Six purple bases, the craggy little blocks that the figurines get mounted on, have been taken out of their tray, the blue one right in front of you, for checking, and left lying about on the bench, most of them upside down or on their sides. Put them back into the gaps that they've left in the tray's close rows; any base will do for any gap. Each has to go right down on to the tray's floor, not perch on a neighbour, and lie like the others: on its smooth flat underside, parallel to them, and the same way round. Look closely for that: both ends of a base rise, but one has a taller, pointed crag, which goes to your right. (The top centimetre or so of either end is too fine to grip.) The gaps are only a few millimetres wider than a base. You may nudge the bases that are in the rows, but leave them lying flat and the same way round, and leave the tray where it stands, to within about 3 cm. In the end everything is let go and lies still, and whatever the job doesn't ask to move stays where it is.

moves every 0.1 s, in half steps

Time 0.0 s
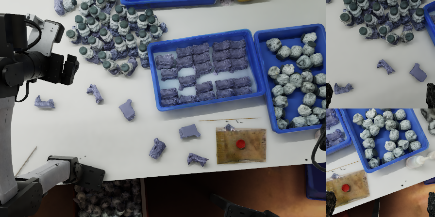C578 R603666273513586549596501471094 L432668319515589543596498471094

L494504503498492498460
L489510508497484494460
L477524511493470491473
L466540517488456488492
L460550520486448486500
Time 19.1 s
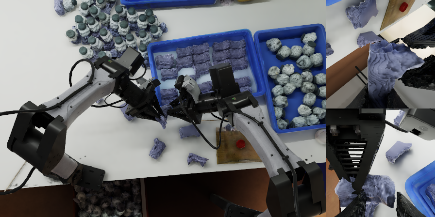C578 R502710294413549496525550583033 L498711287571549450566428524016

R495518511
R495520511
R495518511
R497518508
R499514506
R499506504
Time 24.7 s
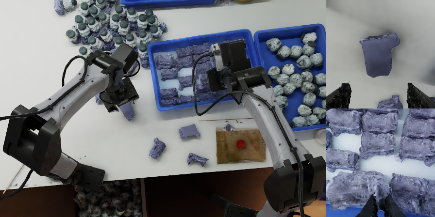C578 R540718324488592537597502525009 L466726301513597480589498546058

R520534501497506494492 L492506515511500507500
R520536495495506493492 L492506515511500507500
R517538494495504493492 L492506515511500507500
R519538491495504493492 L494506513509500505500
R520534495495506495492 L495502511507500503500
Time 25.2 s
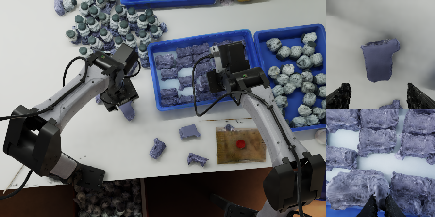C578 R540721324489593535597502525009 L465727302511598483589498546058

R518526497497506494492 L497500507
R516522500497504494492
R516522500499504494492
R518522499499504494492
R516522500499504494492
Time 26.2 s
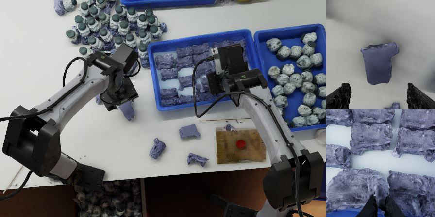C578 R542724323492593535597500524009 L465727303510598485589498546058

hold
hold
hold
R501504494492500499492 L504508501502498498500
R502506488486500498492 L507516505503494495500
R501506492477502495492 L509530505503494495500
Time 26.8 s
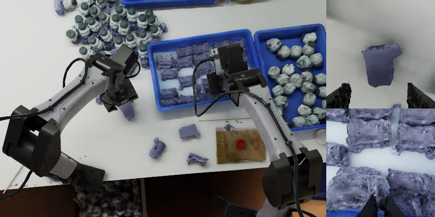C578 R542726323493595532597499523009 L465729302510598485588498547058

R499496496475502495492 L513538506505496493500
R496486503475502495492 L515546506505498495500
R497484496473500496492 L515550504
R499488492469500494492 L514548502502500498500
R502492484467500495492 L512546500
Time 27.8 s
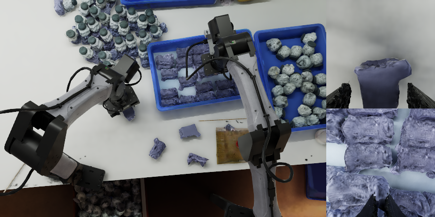C578 R539727334497599515598500521009 L465739301511599487588496547058

R500516486490500499492 L504516497
R500514486494500499492 L504516497
R498514488 L504516497
R500512488496500501492 L504514497
R497500492498500502492 L504508499
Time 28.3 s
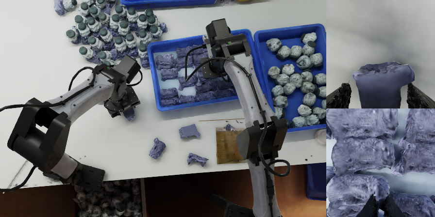C578 R540734332499600508598500521009 L466741300510598486588498547058

R497494492498498502492
R497490492498498502492
R499488490
R498492488
R500496486494498501492
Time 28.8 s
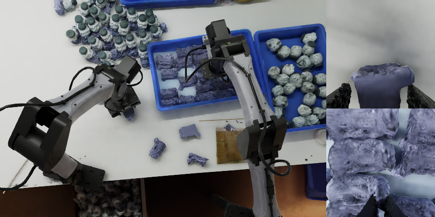C578 R540735332499600509598500521009 L466741300510598486588498548058

R500494486
R500494486
R498494488
R499494490
R499494490
R499494490
R499494490
R499494490
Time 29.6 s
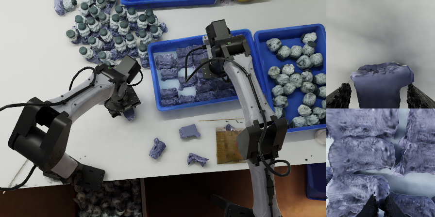C578 R540735332499600508598500521009 L466741300511598485588497548058

R497496492
R497498494
hold
hold
hold
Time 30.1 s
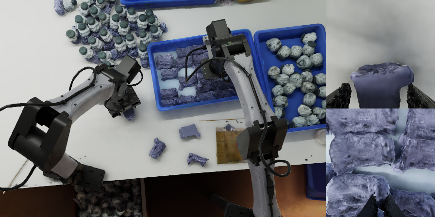C578 R540734331499600507598500521009 L466741300511598485588497548058

hold
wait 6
R497502507504500501492 L500500500500500500465
R498504514506500501492 L500500500500500500465
R497506519508502501492 L500500500500500500482
R497508521510502503492 L500500500500500500493
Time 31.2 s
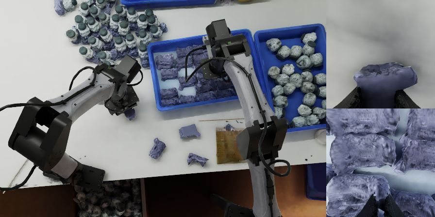C578 R540734331499600507598500521009 L466741300511598486588497548030

R496506527514502502492 L500500500500500500493
R494506529517502504492 L500500500500500500493
R493494533525500505492
R491484538533500505492
R491482536537500507492
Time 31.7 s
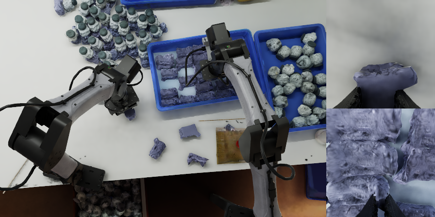C578 R540738332497599512598500521009 L466741300511598486588497548030

R491482536539502507492
R496484529537502507492
R499486522535502505492
R499486522531502504492
R499490518523502503492
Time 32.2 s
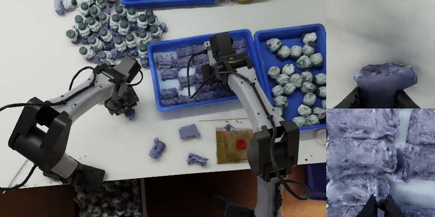C578 R540738332494597524598501521009 L466741300511598486588497548030

R500492514516502502492
R501496508512502500492
R503500504510502499492
R504504499508502499492
R504506499508502499492
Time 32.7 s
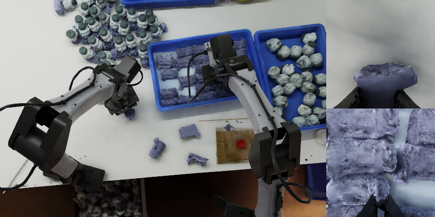C578 R540738332493596526598501521009 L466741300511598486588497548030

R504504499506502499492
R504504499506502497492
R504504499506502497492
R504504499506502497492
R506504499
R504504499
R504504499
R504504499
R504504499504502497514
R504504499504502497514
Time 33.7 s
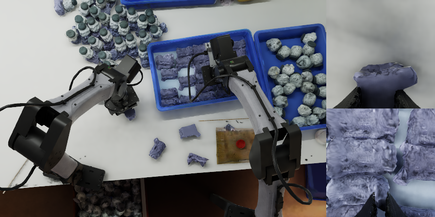C578 R540739331493596526598501521016 L466741300511598486588497548030

R504504499504502497511
R503498504506502499500
R503496504
R503496504
R501486506506502499500 L500486502
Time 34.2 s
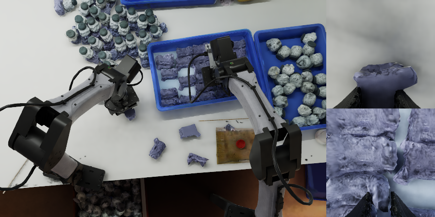C578 R540739331493596527598501521022 L466741301511598486588497548030

R501474508510502501500 L503470504502500498490
R499444510516502502500 L505432507511500492490
R498414514523502503500 L503400506517500490504
R499394510521502507500 L508384511528504484500
R499378508522502511500 L513384520534506483500
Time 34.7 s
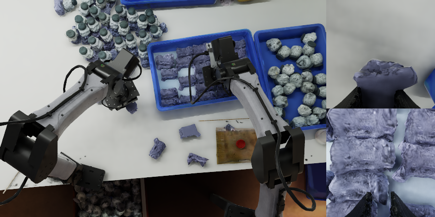C578 R540736331493595529598501521022 L469730304517598495588488547030

R501388480509504519500 L524412525536514485500
R501406451493504525500 L533434530538520486490
R505422424478506533510 L543442532544524486490
R511432408467510539510 L553438543552526482504
R505446424472510532506 L540446543546518485500
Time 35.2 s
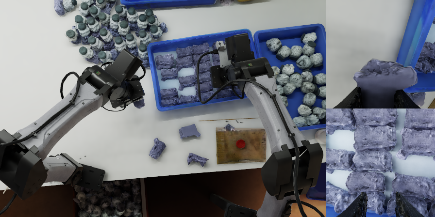C578 R542723324480595525597516518031 L477718307529595511590469532030

R499442421473510534500 L541446545548516483500
R494438416471510538500 L547444544552518482500
R495432408468514543500 L559436542560520479500
R499424407466516545500 L564434537563522477490
R496424412466518547500 L566432537563520475490
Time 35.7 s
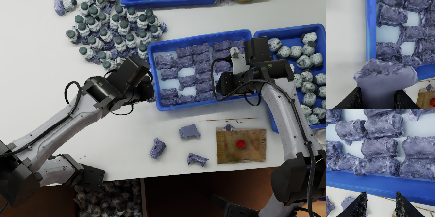C578 R543717313462592510593537506032 L488711310541587527588455512030

R488428413466518547500 L568428537565518471504
R484430417464518547500 L571424532566516468500
R483430422465520549500 L573420528568516466500
R484428428467522549500 L572414524567514462500
R482428432467522549500 L572408522569512458490
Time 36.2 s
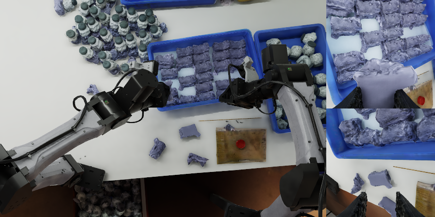C578 R543711303443582499582556488032 L500707310556573540582443489030

R481428440469524549500 L567404515568510454490
R480428446469524551500 L566400509568508452504
R481430450469526551500 L561396503567506448500
R482430458469526551500 L556392498567506444500
R483432466471526551500 L548394493567504442500
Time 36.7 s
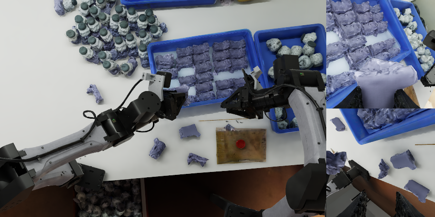C578 R543706296423563496560571464032 L514702306575545549565435461030

R486432474471528551500 L541396488564502438490
R487440482473528548500 L534406481562500437504
R488444488475530548500 L525418474557500435500
R480452491479524539500 L513430478548498443500
R475458495486518530500 L502432486541496450490
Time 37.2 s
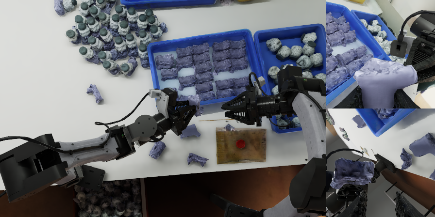C578 R542704294410545499537574444032 L523703298586517549546433442030

R472458500493514523500 L493430493534494455490
R478458501499510518500 L486430500529492462504
R481458497500506516500 L484444502522492473500
R481458495502502512500 L482454505517492479500
R480460491501502510500 L482468503514492486490
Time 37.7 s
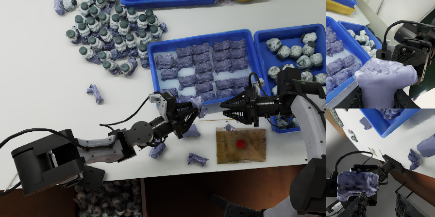C578 R541704295409540502531574440032 L524700296587503549538433436030

R480462487501500510500 L482480503513492490490
R482464486501500510500 L484486502511492490504
R482462486501500510500 L484488504511492492500
R482462486501500510500 L482484505511492490500
R482462488501500510500 L483476506511492490490
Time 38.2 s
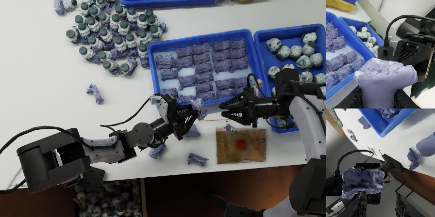C578 R540705294409540502531573439032 L524703296587505548539433436030

R484460490503500510500 L483470506510492488490
R486460490503502510500 L483468506510492488504
R486460490503502510500 L483468506510492488500
R486458490501502510500 L483468506510492488500
R487462494503500508500 L485468506510492488490
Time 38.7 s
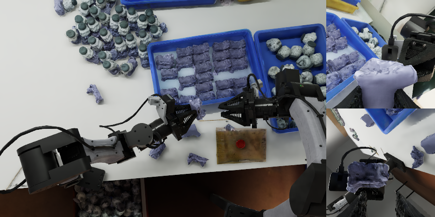C578 R539702294408539503530574440032 L523703296587505549540434436030

R491478495501500506500 L491466505510494488490
R495490497 L494470503507498489504
R500496498 L496478501505500491500
L498486500
L498492500502500498490
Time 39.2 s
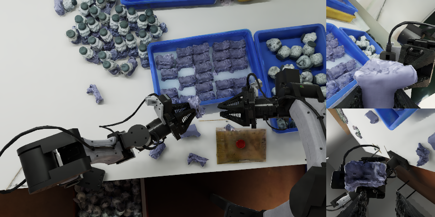C578 R538699293407536503528576441032 L522699296586498551538435434030

hold
L500498500500500500504
hold
hold
L500498500500500500490
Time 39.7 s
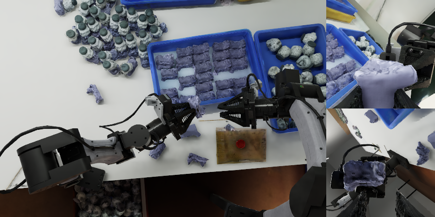C578 R538699293407536503528575440032 L522699296586498551538435434030

R493500505
R487500510504502499500 L500500500498500500504
R471504512
R462510514508502501500
R459516510506502501500 L500506500498500502490
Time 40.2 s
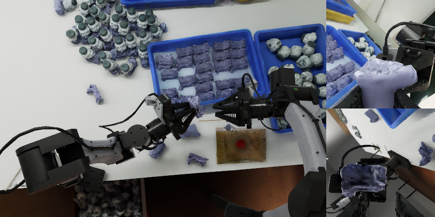C578 R535699293407537502528575440032 L522698296586497551538435434030

R463518511 L500506500
R472516514506504501500 L500506500498500502504
R476512514506504501500 L500506500
R479510511506502501500 L500506500
R481510509506500499500 L500506500498500502490
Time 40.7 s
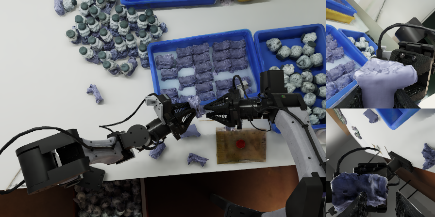C578 R529702293407537503528574439032 L522699296586498551538435434030

R485510506506500499500 L500504500
R488510502 L500502500498500500504
R490512497
R492508499506500499500
R494506503506500499500 L500500500500500498490
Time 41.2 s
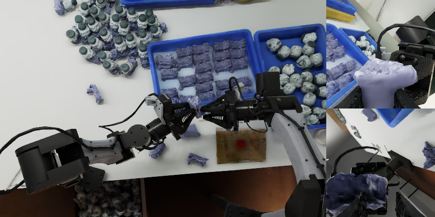C578 R526703292407536502528573438032 L522699296586499551538435434030

R497506507508500499500
R499508506508500499500 L500500500500500498504
R499506504508500499500
R499506504506500499500 L500500500500500500490
R499506504
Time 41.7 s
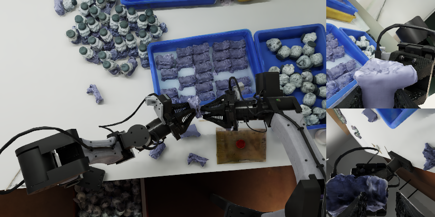C578 R526703292407536502528574439032 L522699296586499551538435435030

R499504504 L500500500500500500504
R500504502
L500500500500500500490
hold
L500500500500500500504
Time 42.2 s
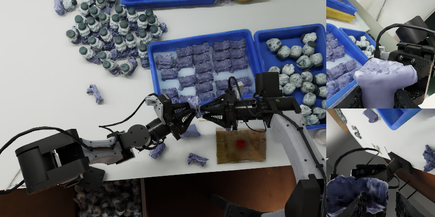C578 R526703293407536503527575440032 L522699296586499551538435435030

hold
R500502500500500498468 L500500500500500500490
R500502500500500498468
R500502500500500498489 L500498502500500500504
R502502500500500498491
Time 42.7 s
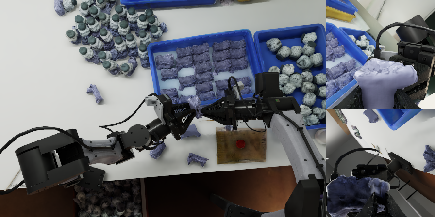C578 R526703293407536503527575440010 L522699296586499551538435435030

R502502500500500498491 L500498502500500498490
R500502500500500498491
L500498502502500498504
hold
hold
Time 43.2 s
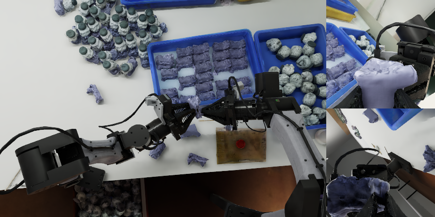C578 R526703293407536503528575440010 L522699296586499551538435435030

L502498500502500498490
hold
L502498500500500498504
hold
hold
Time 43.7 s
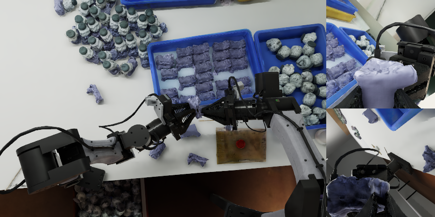C578 R526703293407537503528575440010 L522700296586499551538435435030

L500496500500500500490
L500496502
L500496502500500500504
hold
L502496500500500500490
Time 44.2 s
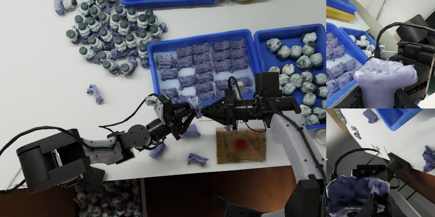C578 R526703293407537503528575440010 L522700296586499551538435435030

L502496500
L500496500500500500504
hold
L500496500500500500490
hold
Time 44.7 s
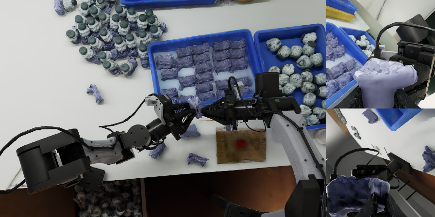C578 R526703293407537503528575440010 L522700296586499551538435435030

L502496500500500500504
hold
L500496500500500500490
hold
L500496502502500500504
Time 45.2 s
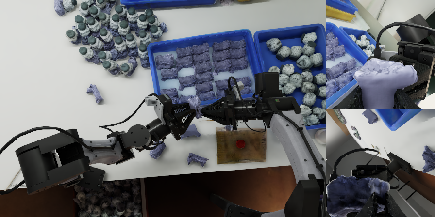C578 R526703293407537503528575440010 L522700296586499551539435435030

hold
L502496500502500498490
L502496498500500498519
L502496500500500498519
L500498502502500498513
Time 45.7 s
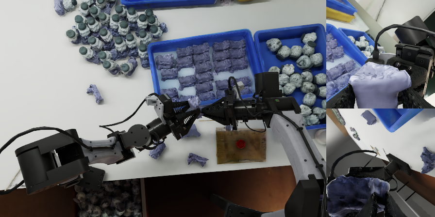C578 R526704293408538503529575440010 L522699296586498551538435434047

R500494500 L498504500
R500494500 L498508498
R500494500 L498512498
R510494499 L489514493
R518494499499498504491 L478516489499498504500
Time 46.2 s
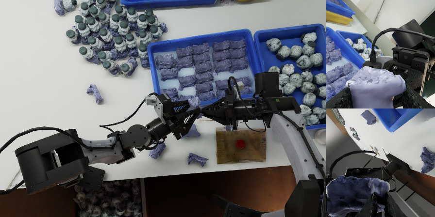C578 R526704293408538503530575441010 L522697296586496551537434434048

R532500510502496500491 L454522474497498508500
R541510518501496496491 L432522461497498510500
R537520517 L443514466499498506500
R528534512502496484491 L456534464501502520500
R522540511508494473491 L465560465499504535500
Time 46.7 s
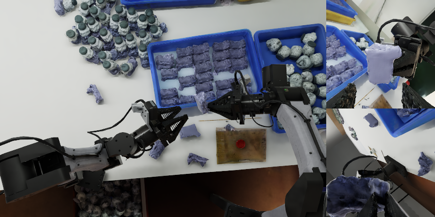C578 R531702296409542503534578448010 L513697291586497552538435434048

R523538523517490463491 L490576469501508550500
R529540530520488459491 L515588480505510562500
R531546530520488457491 L540602494504510572511
R530552526520486457491 L551600501507514576511
R530554524518484455491 L548604499505516578505
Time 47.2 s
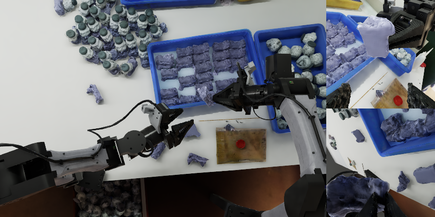C578 R535703303421560508554577466010 L518703291585517549550448431058

R533552530520484455491 L540614494503520580500
R535550531520484453491 L529614488501524581500
R539550533520484453491 L522608483499526579500
R541550535519482451491 L513600480497528577500
R544550536519482451491 L507598477497528577500
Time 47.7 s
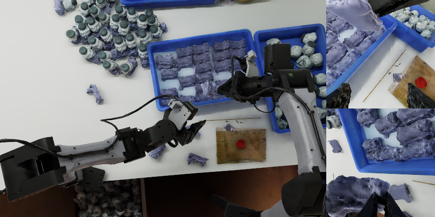C578 R540706310437577514575564485010 L527712292578545543559470425058

R546550538517482451491 L496594474495530576500
R548550540517482449491 L488592471493532576500
R550550541517482449491 L479586469491534576500
R552548541517482447491 L471582468488534574500
R555546543517484447491 L461576465486534575500
